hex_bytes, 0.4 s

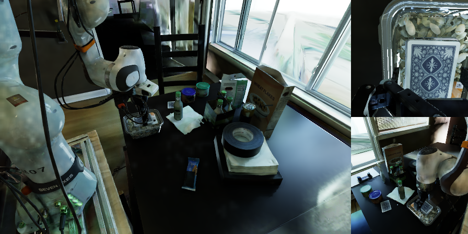R -165 548 624, 0 100 0, -38 0 92, 84. Camera 626, -1 65 76, 100 1 0

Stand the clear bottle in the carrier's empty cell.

6AD8224777F68117D35C9
